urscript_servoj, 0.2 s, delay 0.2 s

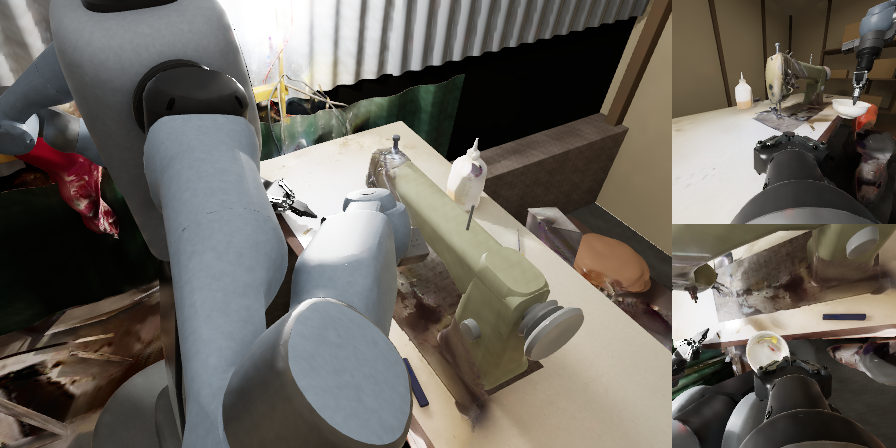R joints -159 7 93 142 138 -31 48, 160 -211 62, -2 30 -95, -11 -95 -29, 3. L joints 109 -70 -35 -115 -8 -15 42, 251 87 28, 63 -74 -26, -76 -65 0, 0. Camera -67 -675 754, 32 66 -67, 90 -44 0
servoj([-2.7830, 0.1197, 1.6296, 2.4860, 2.4093, -0.5483, 0.8355]) # right
rq_move(248) # right
servoj([1.9101, -1.2236, -0.6181, -2.0001, -0.1367, -0.2549, 0.7274]) # left
rq_move(255) # left

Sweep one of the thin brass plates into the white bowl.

servoj([-2.8521, 0.3251, 1.4486, 2.4146, 1.9982, -0.6352, 0.5410]) # right
rq_move(255) # right
